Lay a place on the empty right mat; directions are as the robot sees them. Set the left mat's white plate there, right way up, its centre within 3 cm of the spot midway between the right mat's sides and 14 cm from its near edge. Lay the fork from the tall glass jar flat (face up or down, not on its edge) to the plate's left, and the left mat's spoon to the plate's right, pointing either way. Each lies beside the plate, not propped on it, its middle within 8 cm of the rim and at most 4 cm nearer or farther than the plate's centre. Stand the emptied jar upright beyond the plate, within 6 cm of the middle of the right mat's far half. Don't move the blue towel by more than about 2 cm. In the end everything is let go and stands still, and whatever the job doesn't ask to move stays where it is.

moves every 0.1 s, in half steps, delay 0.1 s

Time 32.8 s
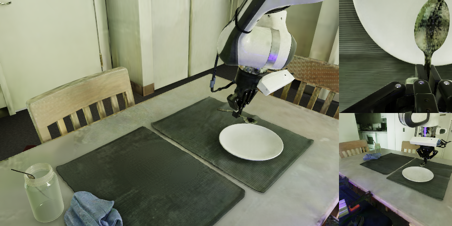C531 R558624455489599512425500434008e580489355

R568480498498494508492
R574480499496494508492
R559480494496494508492
R562482496495494510492
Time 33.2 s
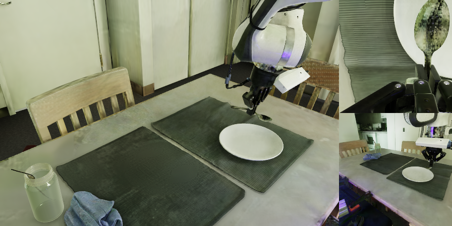C531 R570623458489599513425501434008e584489357

R566482500495494510492
R574484505495494510492
R558484504495494510492
R546508505497494510492
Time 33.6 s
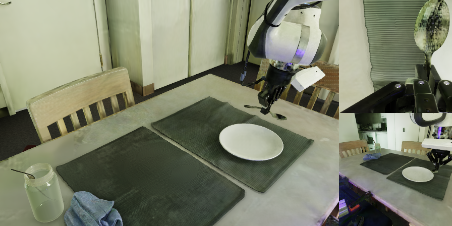C531 R582623459489599512425500434008e589489358

R534530506498494508492
R526548506498494508492
R518546507498494508492
R507548512500494506492
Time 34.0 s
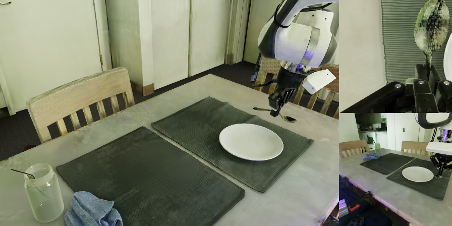C531 R590627459488599511425498433008e592490361

R499544514502494506492
R493540516504496506492
R491536513504496506492
R493530514504496506492
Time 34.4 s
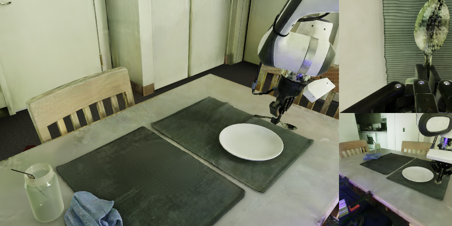C531 R591634459488599509426497433008e592494364

R495524512504496506492
R495520512504496506492
R495518512504496506492
R495516512504496506492
